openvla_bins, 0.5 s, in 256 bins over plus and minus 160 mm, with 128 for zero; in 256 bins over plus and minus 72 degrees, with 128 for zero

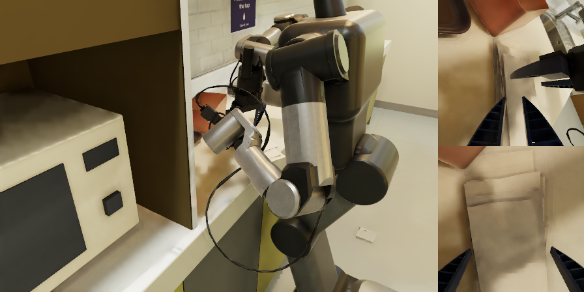R 93 -68 1195, -8 80 59, 85 -25 47, 102. L 46 -44 1102, 8 -2 100, 60 -79 -7, 21. Camera 554, 0 -88 -47

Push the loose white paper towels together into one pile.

144 121 131 117 170 148 152 109 125 142 121 122 172 0
